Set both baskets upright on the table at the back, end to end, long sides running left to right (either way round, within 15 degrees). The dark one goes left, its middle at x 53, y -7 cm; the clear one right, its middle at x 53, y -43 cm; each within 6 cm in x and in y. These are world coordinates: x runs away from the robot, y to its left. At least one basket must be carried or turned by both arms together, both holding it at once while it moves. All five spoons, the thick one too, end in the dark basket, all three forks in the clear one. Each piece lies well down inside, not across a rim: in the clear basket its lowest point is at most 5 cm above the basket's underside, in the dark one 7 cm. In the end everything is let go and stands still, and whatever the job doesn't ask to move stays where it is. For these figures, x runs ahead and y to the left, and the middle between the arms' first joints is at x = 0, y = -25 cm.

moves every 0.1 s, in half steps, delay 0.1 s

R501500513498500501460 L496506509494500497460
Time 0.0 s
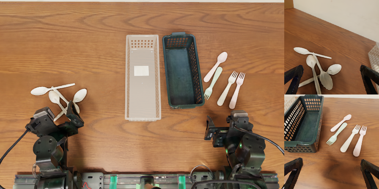C572 R568695296494549587600503505092 L434686302482528594592471526091

R499500526497500502460 L493510520488500495460
R498506549476504514466 L491516528469496485467
R496510566456508524484 L493510532453496478484
R494504579437516535492 L490490540442492470493
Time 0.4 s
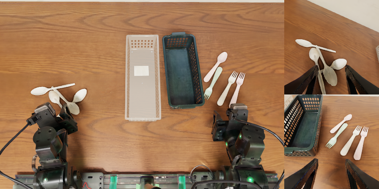C572 R568696302494556583600505504041 L433693303481546587590473534041

R493488586434522542500 L488476548438488466500
R492480592433528544500 L488482552435482465500
R491484590430532543500 L488484557435478465500
R491480594432536538500 L487490558435474470500
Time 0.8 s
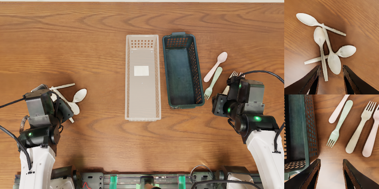C572 R567699314488586549597521487036 L431698306488584552583480552037

R490482597430540535500 L485492559435472474500
R491486599431542527500 L486504556441474480500
R492492601430544523500 L485514554447474484500
R492512601441540517500 L489522545472480491500
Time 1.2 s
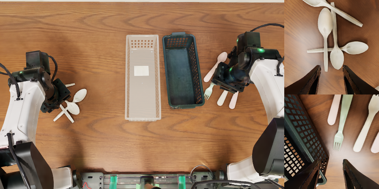C572 R566697328480598506589521459036 L430702311497600506574498567037

R494532600450534512500 L490524540494486497500
R494540567470524508500 L492506527506490499500
R495540540489516504500 L494494526509492500500
R496518514497512504500 L494492522507494501500
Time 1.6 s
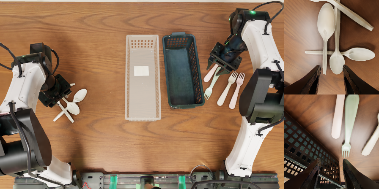C572 R566703341475595482581511443036 L429706313500600494571504571037

R498502513502508503500 L494490522507494501500
R498502508502506503500 L494490522507496501500
R498502508 L494492522507496501500
R498502505 L496492521507496501500
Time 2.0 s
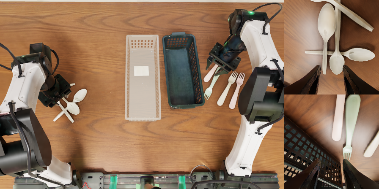C572 R565704341474595483580511441036 L429706314500600495570504571037

R497502504 L497492515
L498494508
L498498505
hold
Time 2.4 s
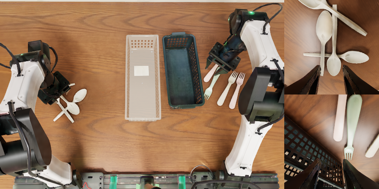C572 R565704342473595484579512440036 L428705316500600497569502573037

hold
hold
hold
R502516499497500499492 L501514502500500500484
R503530498497500499492 L501530506500500500484
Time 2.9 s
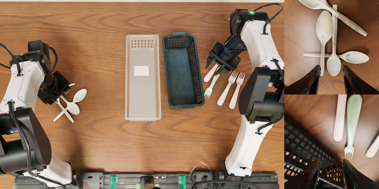C572 R565704342472595484579513439034 L428705316500600498569502573033

R504542495 L504556503497500499493
R503548489 L505578493
R501542486 L508586477490500499500
R498532485 L510584469487500498500
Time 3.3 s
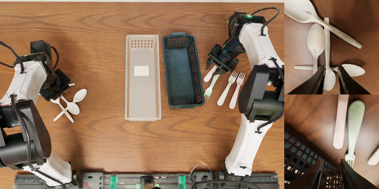C572 R565710343472595485578513439029 L427713321499600503568499573021

R499518487 L512562468489500497500
R499510489 L510544469489502497500
R500508491 L510532469490502499500
R500508491 L512530468489502497500
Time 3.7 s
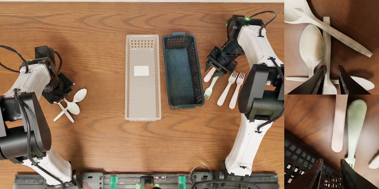C572 R565712342472595484578513439029 L427719321499600502568499573021

R500508491 L511528466487502498500
R500508491 L512528468489502497500
R499506494 L512528468489502497500
R500504496 L509528467489502497500
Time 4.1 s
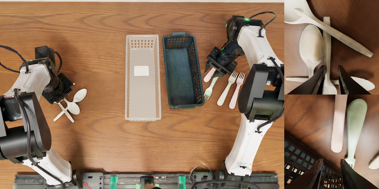C572 R565713342472595484578513439029 L427720321499600502568499573021

L509522472489500497500
L505506488
L504506486
R502504499 L504506486496500500479
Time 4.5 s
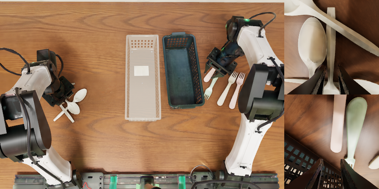C572 R565713342472595483578512439029 L428722319500600500568501573021

R502508499 L504506486496500500479
R502512499 L509506491498500497493
R502514499 L509506491498502497493
R501510497 L509506491498502497493
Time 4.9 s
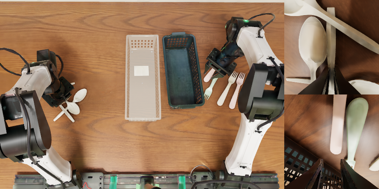C572 R565714342472595483578512439029 L427722318498600499568502573008

R501506497 L509506491
L509506491
L509506491
L509506491
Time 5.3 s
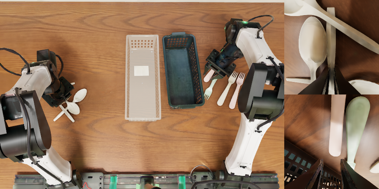C572 R565716341472594483578512439029 L427722318498600499568502573008

L509506491
L509506491
L509506491
L509506491
L509506491
R503510501 L509506491
R504520503 L509506491
R503530501 L509506491
R503536498 L509506491
R503530496 L509506491
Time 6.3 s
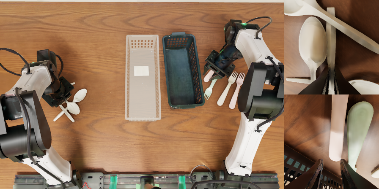C572 R565718342472595484578513439029 L427722318498600499568502573008

R502522495 L509506491
R501512497 L509506491
R502508495 L509506491
R502508495 L509506491
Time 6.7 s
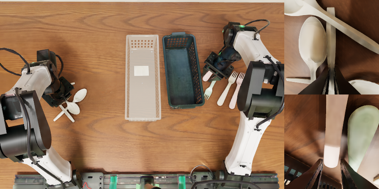C572 R565721342472595483578512439029 L427722318498600499568502573008

R502508495 L509506491
R502508495 L509506491
R502508495 L509506491
R502508495 L509506491
R502508495 L509506491
R502508495498498501471 L509506491
R502508495498498501471 L509506491
R502508495498498501480 L509506491
R503506496498498501480 L509506491
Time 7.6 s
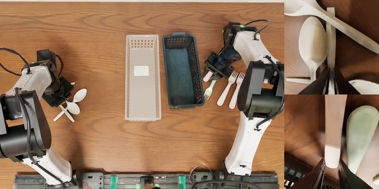C572 R566721342472595483578512439021 L427722318498600499568502573008

R502506495498498501480 L509506491
R503508496 L509506491
R503508496 L509506491
R503506496 L509506491
R503506496 L509506491
R503508496 L509506491
R503508496 L509506491
R503506496 L509506491
R503506496 L509506491
R502494503 L509506491
R502480512 L509506491
R501442513 L509506491
R501406513 L509506491
R502366512516486496490 L509506491
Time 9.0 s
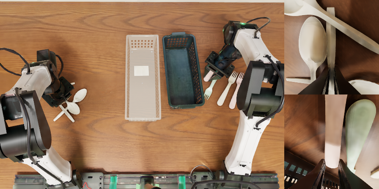C572 R566718341472594479579510439021 L427722318498600499568502573008

R503338514526474493490 L509506491
R475332496537456488490 L509506491
R446340482547442485490 L509506491
R405400450540432482490 L509506491
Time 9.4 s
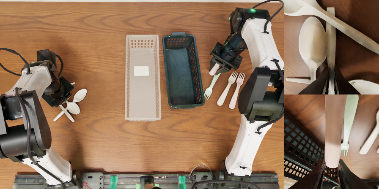C572 R565699340477596482586511449021 L427722318498600499568502573008

R385462425532430480490 L509506491
R394532424524432477490 L509506491
R413564430520436475490 L509506491
R451576454515450478490 L509506491
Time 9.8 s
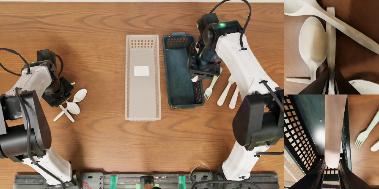C572 R545697329490599493599509487021 L427722318498600499568502573008

R481576474513464482490 L509506491
R501560493512480489490 L509506491
R505552497508488493490 L509506491
R499542498504492495490 L506492499
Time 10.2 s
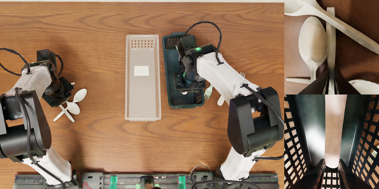C572 R541713325499600497600502505021 L427722318498600499568502573008

R496538497501494497490 L506478506
R495524496498496497514 L505434509
R495510496499496498507 L505392513
R494498501 L531362531514506501493
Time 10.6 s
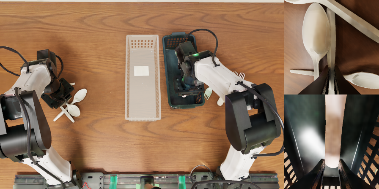C572 R542719324500600498600501506027 L428719315501600491568505573008

R494496501 L557342541524510502493
R491480509 L605370544529516502493
R488466516 L633408545530516500493
R487422518 L651440537524516498493
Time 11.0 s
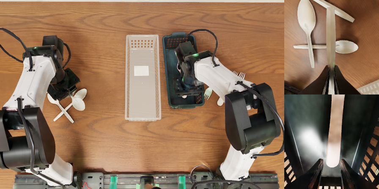C572 R542718324500600497600500506028 L440702318501600496574502567008

R487384518507500501500 L653448536523514496493
R498350517510514501500 L654446542526514497493
R508322518515528503500 L657450543525512495493
R558356530520544503500 L658458545523512496493
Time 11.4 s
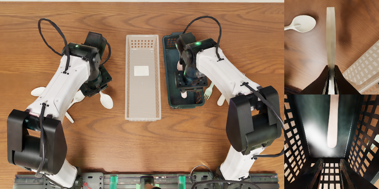C572 R542704323502599490600498504028 L467698321502600502583497556008

R608404534522556502500 L655462544521512497493
R651466528512564500506 L655460544524514498493
R661498522509562500506 L653458545525514500493
R651526516506558499500 L652458543525514500493
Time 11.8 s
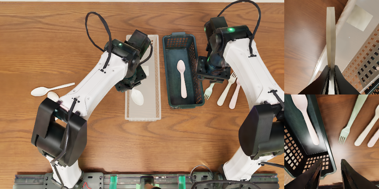C572 R560693328500600496597499476032 L495696326506599509589491544008

R643542514506556499500 L652460543525514500493
R605570508503542498500 L650460540527516499493
R572598501497528499500 L650460540532516496493
R534590490494516501500 L635494537530514497493
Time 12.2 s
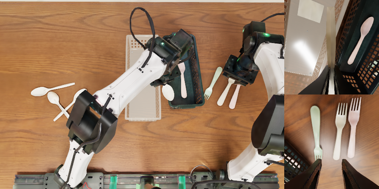C572 R582702331500600501587501450034 L523695331509598517594486532008

R513566490494508501500 L619528532526510497493
R507526496498506501500 L572566526517506502493
R507506501 L535582522510502506493
R507500501 L504570516507500508493
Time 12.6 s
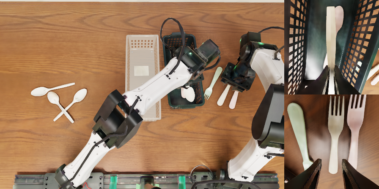C572 R584713330499600498586499448034 L541705334513596524595482524008

R507498501 L493566508503498510493
R507498501 L492556507505498509493
R504498500 L494546506506500506493
L494522506506500506520
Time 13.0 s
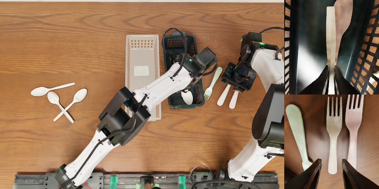C572 R584713330499600498585500447034 L542717334511597524596484524008

L494506506506500506520
L492506502504500507514
L493502504506500506500
L496496505506500503500
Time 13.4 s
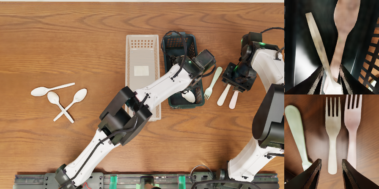C572 R585713330499600498584499446034 L541720334510597523596484524027

L497494506506500503500
L501478511505500504500
L508462514
L512416516508502498500
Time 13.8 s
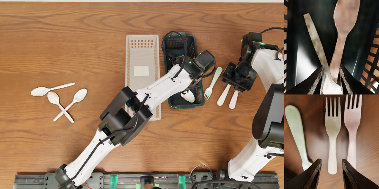C572 R585713330499600498584499446034 L541719334507597524596487524027

L515376515511506491500
L486344496504516495500
L460320481499524498500
L434336468496528497500
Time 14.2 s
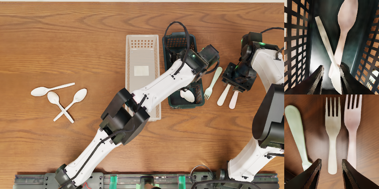C572 R585713330499600498584499446034 L537710331500598519597495522027

L420364464496526493500
L432424469495520496508
L456480479493514499508
L484500488495510498500
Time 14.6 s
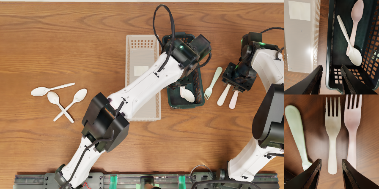C572 R585713330499600498584499446034 L525694326500599516599498512033

L497494495497506495500
L504478503501504490500
L504476503501504490500
L504474503502502492500
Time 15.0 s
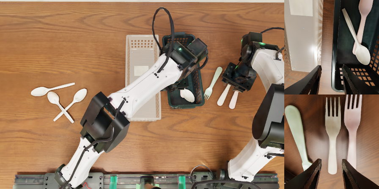C572 R585713330499600498584499446034 L524697324498599513600501510034

L502474503502502492500
L503474505502502492500
L503474505502502492500
L504480503503500494500
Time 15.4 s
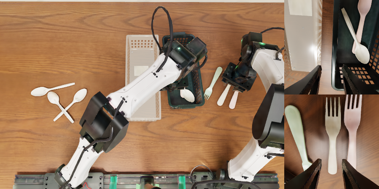C572 R585713330499600498584499446034 L524696324500599512600499509034

L504486503
L503494501
hold
hold
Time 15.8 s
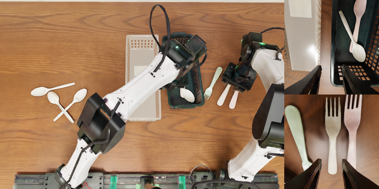C572 R585713330499600498584499446034 L524693325502599513600497509034

hold
R501514502
R501528502502496499500
R501542497
R499552489496494500500
R498548488494496501500
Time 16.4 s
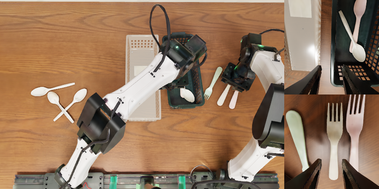C572 R585716332500600502584501446034 L524693325502599513600497509034

R498546488491496500500
R498534488491496500500
R499524489494498501500
R498520492494498501500
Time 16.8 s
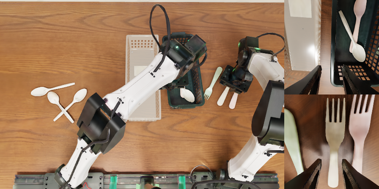C572 R585720331500600501585501447034 L524693325502599513600497509034

R498518492
R498518492
R498516492
R499514494
R500510496
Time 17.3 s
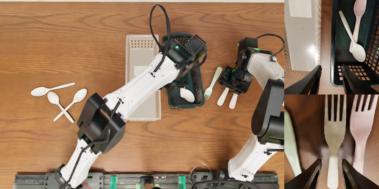C572 R585721330500600499585500447034 L524693325502599513600497509034

R498506497
hold
hold
hold
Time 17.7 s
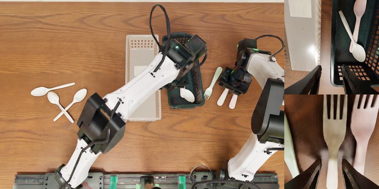C572 R585722330499600498585500448034 L524693325502599513600497509034

hold
R500500500500500500467
R500500500500500500466
R500500500500500500486
R500500500500500500486
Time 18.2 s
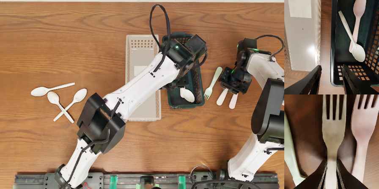C572 R584722330499600498585500448015 L524693325502599514600497509034

R500500500500500500486
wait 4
L501514502500502500494
L501526506500502500494
L499548507
L495572503494504506500
L487582498491504509500
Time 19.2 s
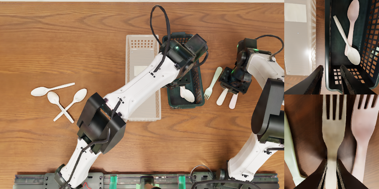C572 R584722330499600498585500448015 L526694327506598517599493509029

L485586497491504509500
L481574495491504509500
L480562493491504509500
L478560489490504510500
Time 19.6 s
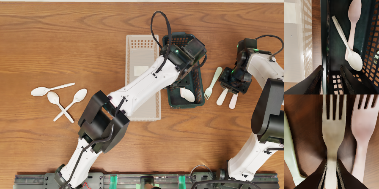C572 R584722330499600498585500448015 L528700329507598518599492508029

L478560489488502511500
L477560488489502513500
L477560488489502513500
L477560488489502513500
L477560488489502513500
L477560488489502513500
L477560488489502513500
L477538488489502513500
L477516488489502513500
L479500491488502511500
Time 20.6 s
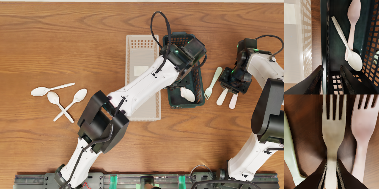C572 R584722330499600498585500448015 L527700328506598518599492508029

L488484500494502506500
L496486505
L494500501
L492508498496504505500
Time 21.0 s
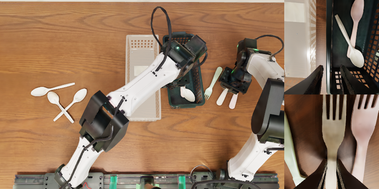C572 R584722330499600498585500448015 L526697328504599516599495509029

L492508498496504505500
L493508499497504504500
L493512499497504504500
L493512499496504505500
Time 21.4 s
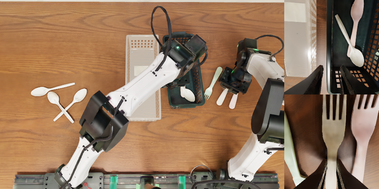C572 R584722330499600498585500448015 L526696328504599516600495508029

L493512499
L496510500
hold
hold
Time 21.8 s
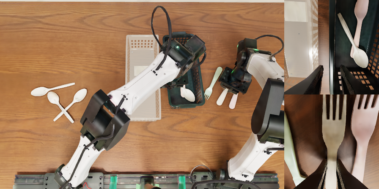C572 R584722330499600498585500448015 L525698328502599514600497507029

hold
hold
hold
hold
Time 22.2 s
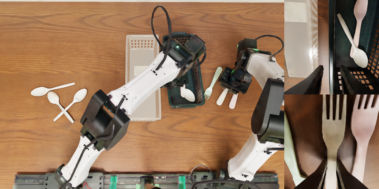C572 R584722330499600498585500448015 L525698328502599514600497507029

hold
L499506498
L498512497
L495522496
L494532494
L493540495
L494540497
L496540497
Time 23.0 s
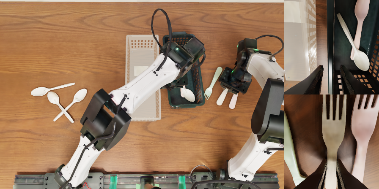C572 R584722330499600498585500448015 L525701328503599515600496507029

L497546499
L495542496
L492536493495500503500
L491526491
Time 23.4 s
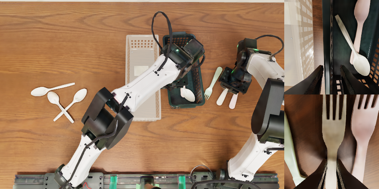C572 R584722330499600498585500448015 L526704329503599515600496507029

L491520491
L492518491
L492518491
L496510493
